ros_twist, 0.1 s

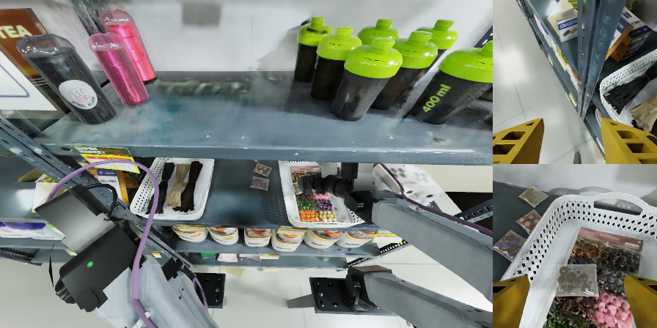R 329 -165 120, 75 28 -60, 33 -94 -2, 85. L 101 400 213, 37 70 -61, 87 -49 -3, 48. Camera -40 55 603, 66 3 -75, 3 -100 -1

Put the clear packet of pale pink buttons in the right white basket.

right_twist: {linear: {x: 0.000, y: 0.000, z: 0.000}, angular: {x: 0.00, y: 0.00, z: 0.00}}
right_gripper: {position: 0.084}
left_twist: {linear: {x: -0.066, y: -0.083, z: 0.052}, angular: {x: 0.22, y: -0.10, z: 0.11}}
left_gripper: {position: 0.048}
